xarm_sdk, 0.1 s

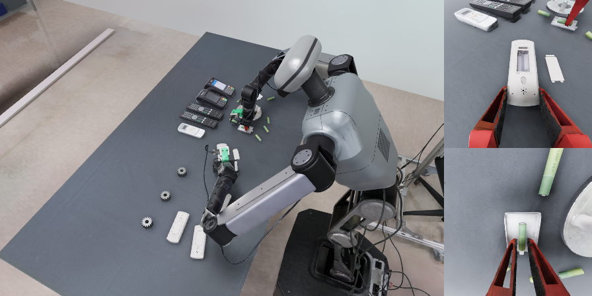R 348 -231 14, 0 0 -100, 1 -100 0, 14. L 370 26 13, 37 -67 -64, -88 -48 0, 49. Camera 25 835 1167, 26 -59 -76, -91 -40 0
right.set_servo_cartesian([348.5, -230.9, 14.4, 179.8, -0.2, 0.4])
right.set_gripper_position(121)
left.set_servo_cartesian([369.5, 25.8, 13.5, -179.8, -50.2, -61.3])
left.set_gripper_position(413)

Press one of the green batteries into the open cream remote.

right.set_servo_cartesian([348.6, -231.2, 16.0, 179.9, -0.1, 0.5])
right.set_gripper_position(11)
left.set_gripper_position(46)
